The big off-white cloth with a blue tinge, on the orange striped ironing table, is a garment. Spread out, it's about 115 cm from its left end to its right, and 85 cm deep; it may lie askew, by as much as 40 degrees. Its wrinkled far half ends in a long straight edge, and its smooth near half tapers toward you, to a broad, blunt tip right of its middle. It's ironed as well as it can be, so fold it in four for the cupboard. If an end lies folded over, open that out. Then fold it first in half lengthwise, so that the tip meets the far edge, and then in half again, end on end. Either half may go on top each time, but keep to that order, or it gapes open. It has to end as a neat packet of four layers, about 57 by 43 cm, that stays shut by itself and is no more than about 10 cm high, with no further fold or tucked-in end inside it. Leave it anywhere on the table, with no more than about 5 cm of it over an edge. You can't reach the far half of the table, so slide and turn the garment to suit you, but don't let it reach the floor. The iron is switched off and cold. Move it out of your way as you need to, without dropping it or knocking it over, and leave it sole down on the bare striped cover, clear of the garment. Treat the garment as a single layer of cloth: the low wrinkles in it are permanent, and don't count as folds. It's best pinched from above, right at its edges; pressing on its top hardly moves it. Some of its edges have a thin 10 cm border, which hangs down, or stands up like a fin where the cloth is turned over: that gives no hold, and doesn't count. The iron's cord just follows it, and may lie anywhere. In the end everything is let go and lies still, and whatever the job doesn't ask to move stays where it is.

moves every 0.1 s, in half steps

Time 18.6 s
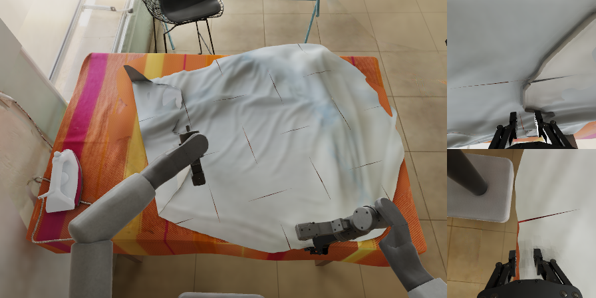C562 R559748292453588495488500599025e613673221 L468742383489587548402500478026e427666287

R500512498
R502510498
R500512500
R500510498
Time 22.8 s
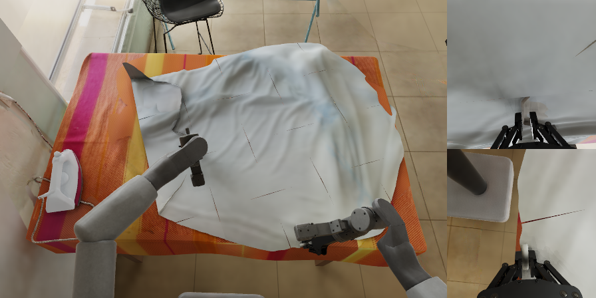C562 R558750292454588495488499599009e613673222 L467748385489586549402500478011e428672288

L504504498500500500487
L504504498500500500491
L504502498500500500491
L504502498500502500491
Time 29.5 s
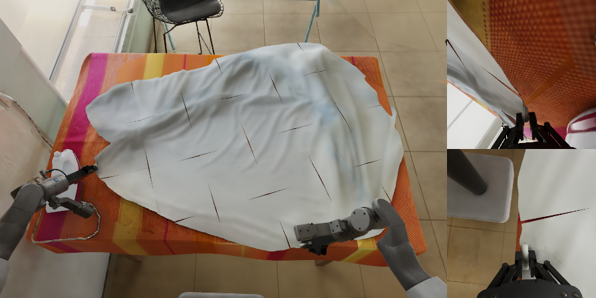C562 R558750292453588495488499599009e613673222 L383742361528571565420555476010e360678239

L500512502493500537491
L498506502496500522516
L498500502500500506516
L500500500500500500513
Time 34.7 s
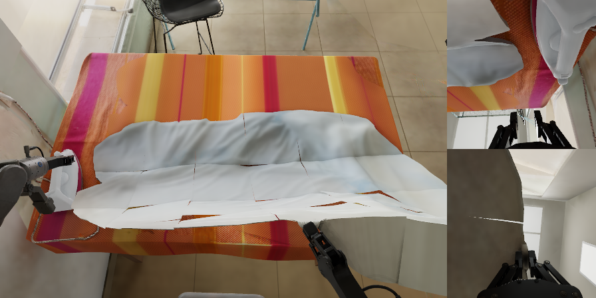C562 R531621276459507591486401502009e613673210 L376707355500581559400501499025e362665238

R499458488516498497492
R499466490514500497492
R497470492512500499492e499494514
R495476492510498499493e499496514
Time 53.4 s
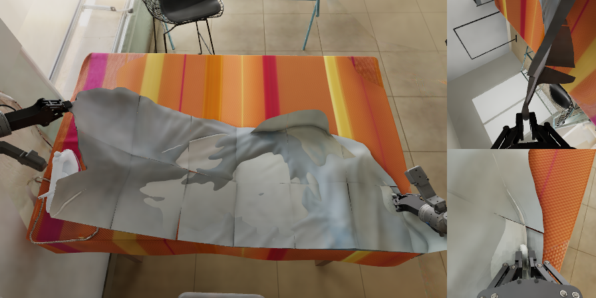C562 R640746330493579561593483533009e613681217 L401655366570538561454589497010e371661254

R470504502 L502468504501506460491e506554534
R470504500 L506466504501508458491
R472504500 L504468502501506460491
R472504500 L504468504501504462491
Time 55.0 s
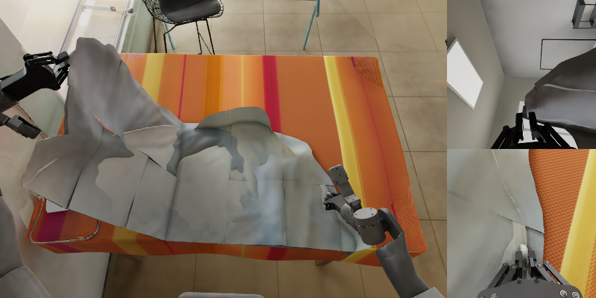C562 R582747333496579561594482530009e613683218 L422613366587483546517598503010e381664268

R344500503500494504493 L570460493503504516491
R400500501500494504493e491540537 L542476495503502508491
R456500499498494504493e495524512 L512486495
R490504497 L496496498
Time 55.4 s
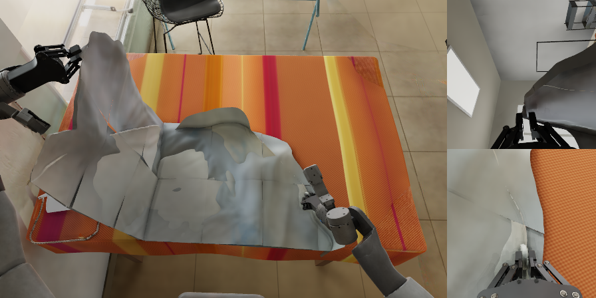C562 R567747333494579561593483532009e612688224 L429609366589487544512599504010e384661270

R492502497
R492502497
R490502499
R492500499
R494500498
R496500498
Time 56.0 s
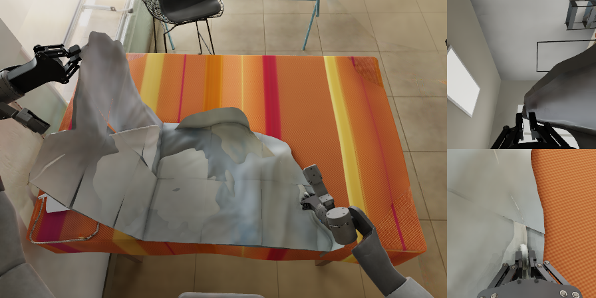C562 R567747333493580560593484532009e612689224 L428609366589487544512599505009e384660270

hold
hold
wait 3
R448498504 L536508500501500516491
R396498505 L574516499502500532491
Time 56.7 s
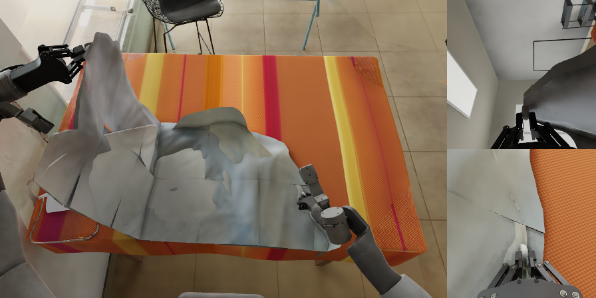C562 R561747333494580560594483531009e610691228 L433611366589493545505600505009e385659270

R364496505 L596522493503504540491
R372498507 L590526492503504538491
R402498505 L580536494503500538491
R428500503 L578542495503500538491
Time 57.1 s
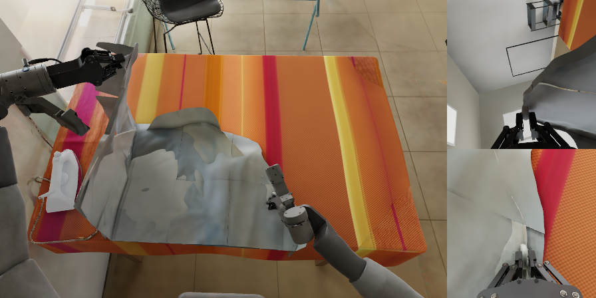C562 R538747334493580560593484532009e603700242 L450618366588517544478597506009e390654271

R448500504 L576546493503502538491
R450500503e482496535 L574550493501502540491
R462500505e488488529 L574558495501502538491
R474498506 L578562495503502538491
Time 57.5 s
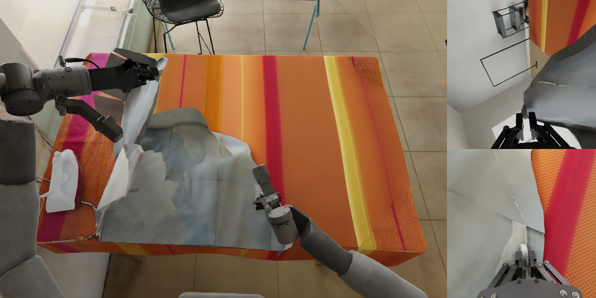C562 R529747334492580560593484533009e599701249 L465629365580540544452588507009e396650273

R480500503 L580572494503502538491
R482500503 L582574492502502536491
R490500503502500500518e499482512 L588584494500502532491
R494500504502500500518e503476510 L594592494500500526491
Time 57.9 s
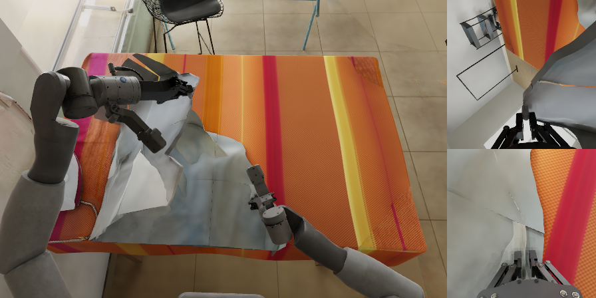C562 R525746335492579560593485533017e598700251 L482645364569557544433574508009e402649275

R506492504500500498514 L592604494499502520491e521506513
R506488500 L586610492499502518491e521512515
R528466498 L578616497499500518491
R550444497 L580618494499502516491
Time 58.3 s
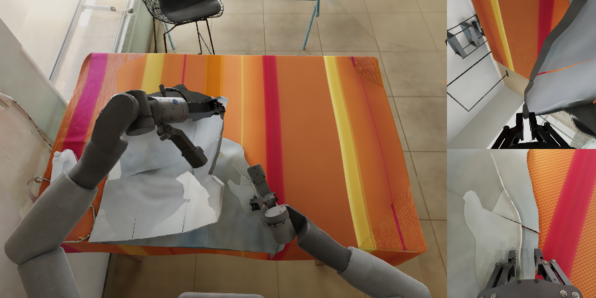C562 R527743333491581558593485535026e600696249 L500666364562565545425566508009e407652279

R584432494504504498500e546444445 L576618493499502514491
R603432487e553442422 L574616491499502512491
R621442484504504498500 L564622494497502510491
R619450482504504500500 L558626492497502510491
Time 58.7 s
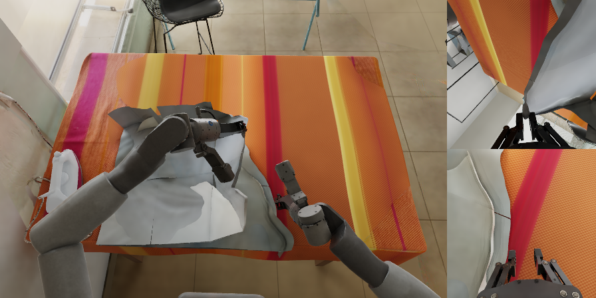C562 R547731329490580559593485535026e609686234 L514690363557569544420560508009e414658283

R621460478 L552630492499502510491e534556524
R623466475502504498500 L552632492499502508491e536562524
R620470474 L546632493496502506491
R618472474502506498500 L534634494496502506491
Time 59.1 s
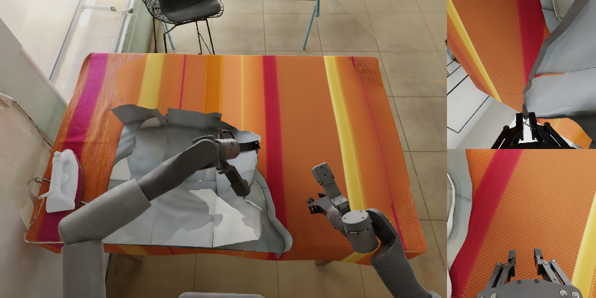C562 R569724323490580559593485535026e614679215 L525715362555572543418557509009e421669287

R603478479502506498500 L520640501497500508491
R589480484 L514644503499498508491
R563486490 L508596499
R546488495 L500552498
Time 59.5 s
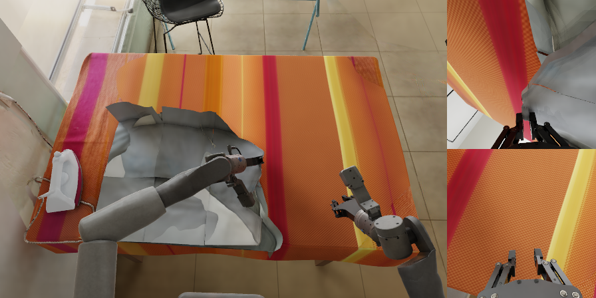C562 R583722320491580560593485534026e613674204 L528737362552574542416554509009e426678289

R524492500 L496520504
R514496503 L496512502
R508498503 L494506502
R508498501 L494506502
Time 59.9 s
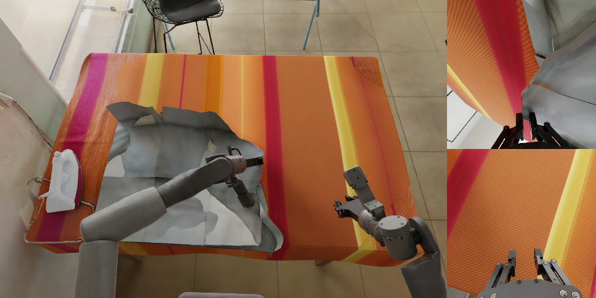C562 R585721319492580560593485533026e613674203 L528738362552574542416554509009e427679289

R508498501 L494506502
R506498502 L494506502
R504498502 L496506502
R504498502 L496504502
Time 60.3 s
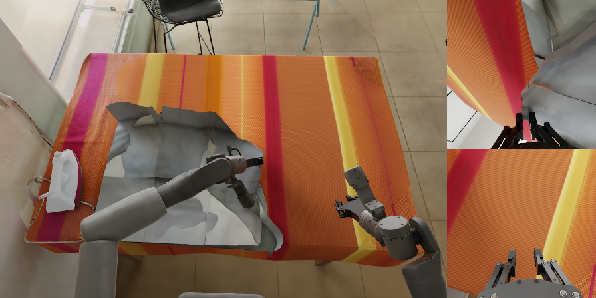C562 R586721320492580560593484533026e613674203 L528738362552574542416554509009e427679289

L496504502
L496502502
L496502500498498502517
R502498500 L494504498498498502517
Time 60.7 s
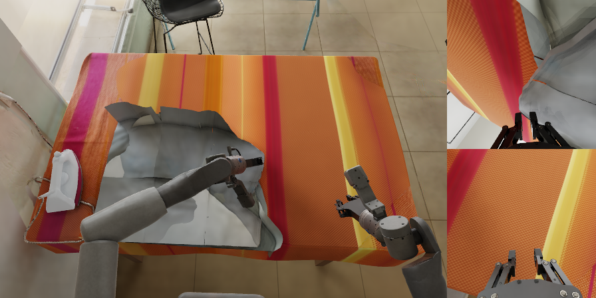C562 R586721320492579560593484533026e613674203 L527739362551575542416553508017e427678289

L496486498498500500512
L500468498
L489424491
L477394482
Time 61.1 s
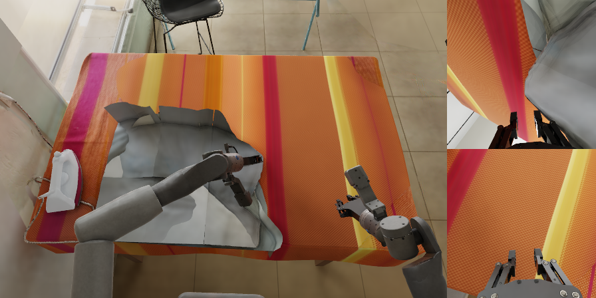C562 R586721320492579560593484533026e613674203 L524732361550576541415552506024e423675288

L451400457504502502500
L429428433502502506500
L421442423501502508500
L421438423503502508500e411480466
